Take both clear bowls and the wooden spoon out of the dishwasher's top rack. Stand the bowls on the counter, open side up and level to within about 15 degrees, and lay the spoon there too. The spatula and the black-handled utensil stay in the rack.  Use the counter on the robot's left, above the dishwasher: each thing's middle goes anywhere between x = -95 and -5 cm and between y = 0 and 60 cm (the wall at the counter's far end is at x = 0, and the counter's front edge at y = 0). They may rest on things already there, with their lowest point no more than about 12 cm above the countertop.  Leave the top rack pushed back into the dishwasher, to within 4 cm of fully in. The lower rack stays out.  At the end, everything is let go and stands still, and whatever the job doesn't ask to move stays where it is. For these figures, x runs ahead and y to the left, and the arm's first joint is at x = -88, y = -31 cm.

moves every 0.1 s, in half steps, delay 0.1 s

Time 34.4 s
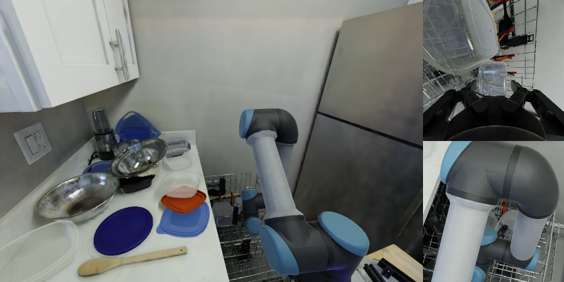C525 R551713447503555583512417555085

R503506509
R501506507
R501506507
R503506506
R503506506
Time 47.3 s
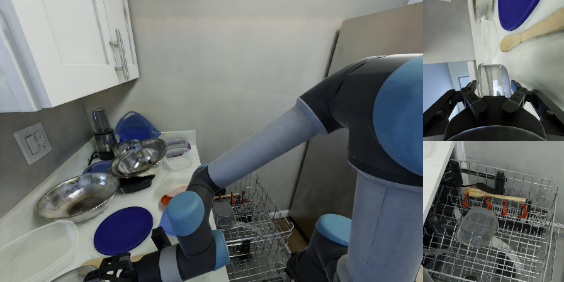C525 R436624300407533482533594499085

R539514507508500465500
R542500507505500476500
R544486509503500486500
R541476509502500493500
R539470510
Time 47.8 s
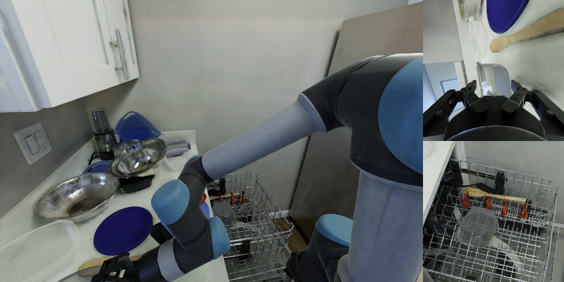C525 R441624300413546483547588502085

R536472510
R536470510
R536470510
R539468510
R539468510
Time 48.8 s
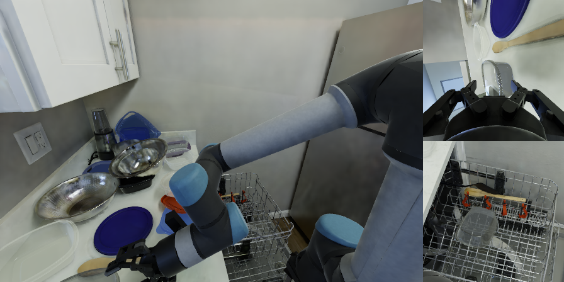C525 R450617302413547482547588502085

R506498503
R506500503
R504500502
hold
hold
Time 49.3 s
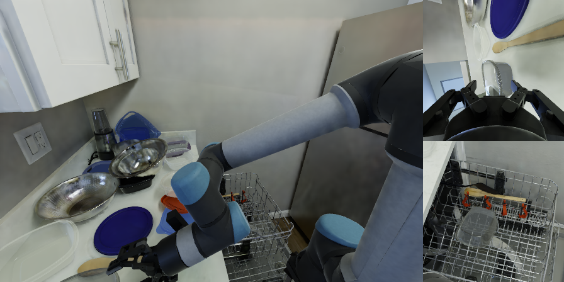C525 R451616303413547483547588502085

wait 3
R500498506
R502492520501498504500
R506484541504498507500
R513472567507494513500
R521460593511492520500
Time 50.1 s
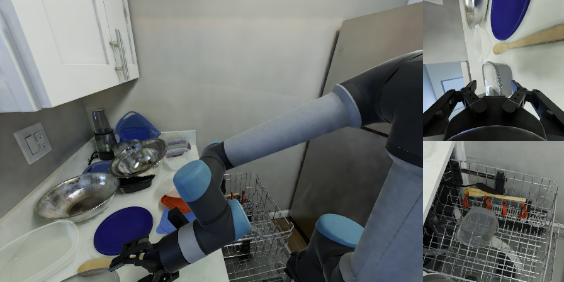C525 R452615307412545482545589504085

R533448614516490526500
R545440630523490533500
R560432641530488538500
R576428646537488542500
R591426642544490547500
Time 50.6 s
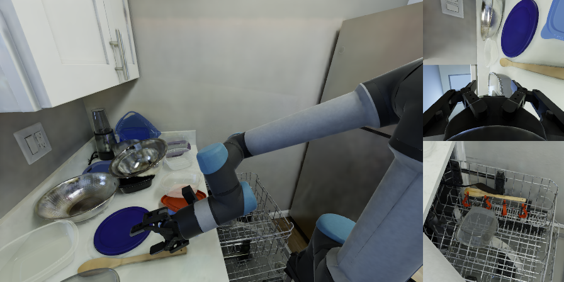C525 R457607324408534482531594515085

R604426635552490550500
R615430623559492552500
R621438606566494550500
R621448589570496549500
R621460571573498544500
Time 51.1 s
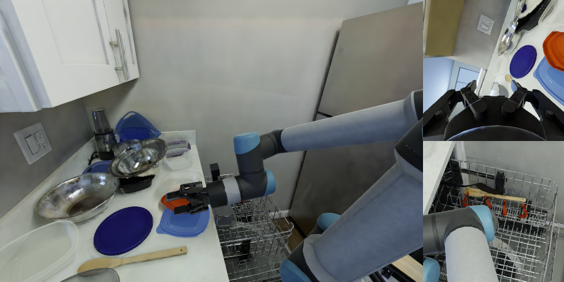C525 R474596344402513484506590543085

R613470553574500541500
R603482540574502535500
R591490527570502531500
R577500518564502525500
R565506511554502520500
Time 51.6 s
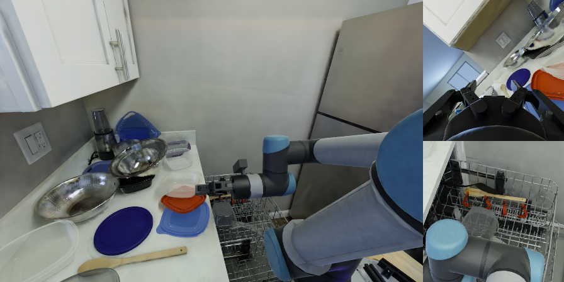C525 R490592351401499487490568573085

R549508506545502516500
R535508503532502511500
R521506502522502506500
R511504500513500505500
R506502500507500502500
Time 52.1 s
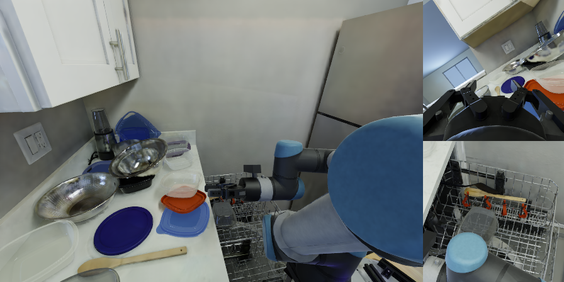C525 R496593352401495488487552584085

hold
hold
hold
hold
hold
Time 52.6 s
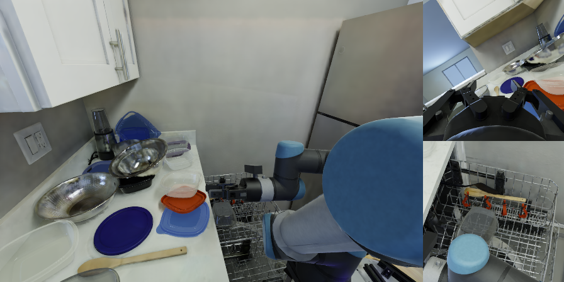C525 R496594352401495487487550585085

R500500503
R502500511506500500500
R505502523511498500500
R508506541520496501500
R514510558530496502500
R517516577540494501500
R524522596548492502500
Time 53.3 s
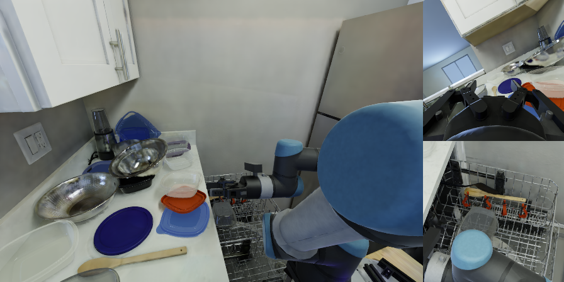C525 R497595357401496486485542589085

R529532613555492501500
R534546627561490501500
R539560641566488501500
R546578654574486500500
R552596665578486498500
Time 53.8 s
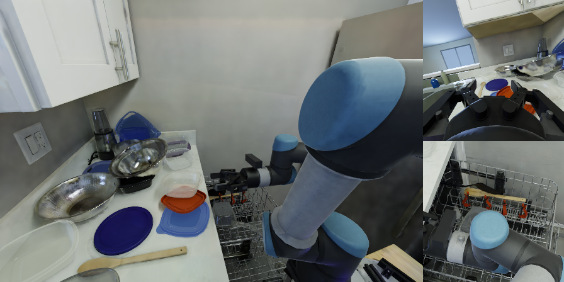C525 R502601375402501480480514597085

R559616672581484499500
R565636678585484497500
R570656678585482497500
R576676678586480496500
R559640636567484495500
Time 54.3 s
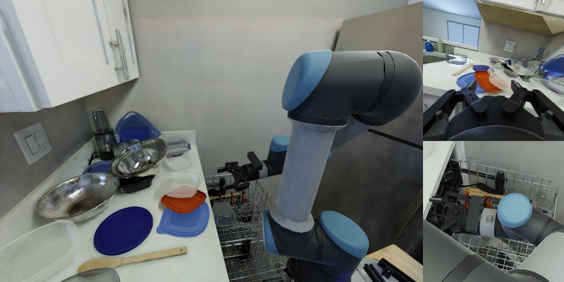C525 R512622403404513474471469590085

R563654632565484494500
R566666630567484492500
R572690636571482491500
R579710637575480490500
R561668607558484492500
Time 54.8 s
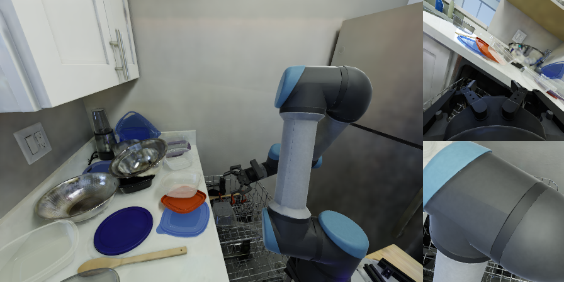C525 R521645421407525472463443573085

R563674600557484491500
R563678594556484489500
R566692591557482488500
R568698587557482488500
R567696580556482486500
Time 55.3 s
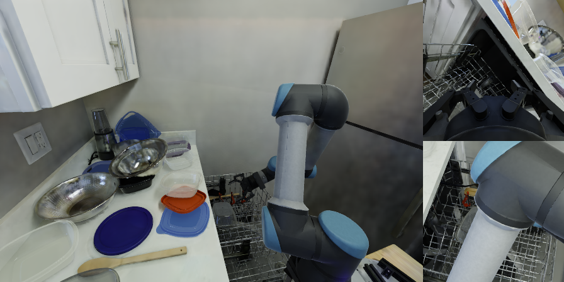C525 R531672435411538474454427550085

R561684569551484488500
R555666559544484489500
R545642545537486490500
R536614535530490491500
R526582525521492494500
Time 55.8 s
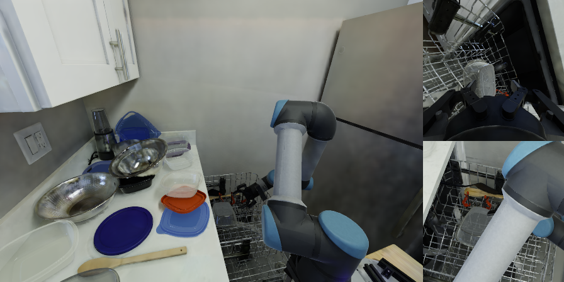C525 R539697445416550478446420527085

R516554515513496496500
R510532507507498499500
R504518504
R503510503
R501506501
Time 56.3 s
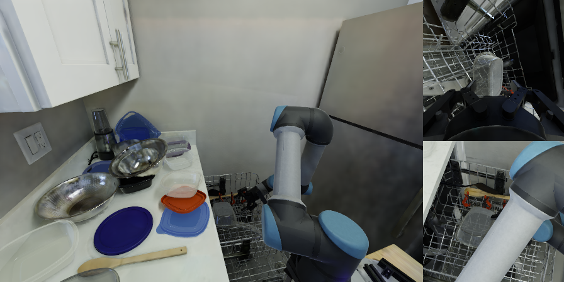C525 R541703446417552479444420522085

R501504501
hold
hold
hold
hold
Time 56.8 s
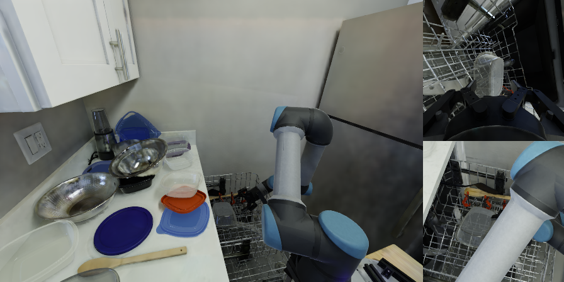C525 R541704446417552479444420521085

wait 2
R496510498
R494522497
R492532497
R490540495
R489542494
R489540494
R489538494
